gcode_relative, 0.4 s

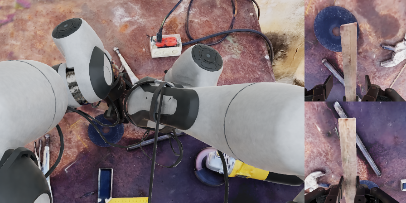R 480 3 91, 10 30 -95, -95 31 0, 23. L 499 71 96, -10 -29 -95, 95 -31 -1, 62. Camera 72 33 968, 46 -3 -89, -8 -100 0

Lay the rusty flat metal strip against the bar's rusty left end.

T1 G91 G1 X-0.2 Y-0.3 Z-0.5 A0.0 B0.0 C0.0 S0.0
T2 G91 G1 X-1.0 Y-1.8 Z-5.5 A0.0 B0.0 C0.0 S62.7
